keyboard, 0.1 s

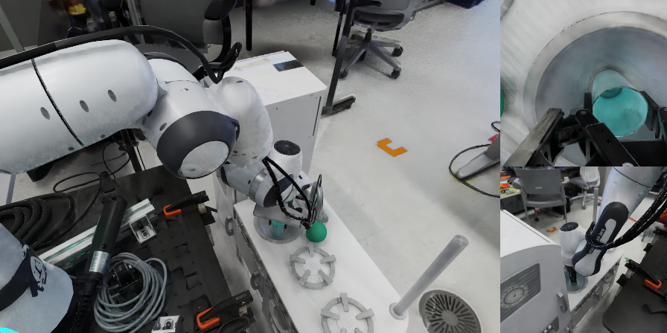R 93 882 589, 0 100 0, -96 -1 29, 48. Camera 874, 0 72 69, 100 0 0

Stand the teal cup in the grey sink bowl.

> x34
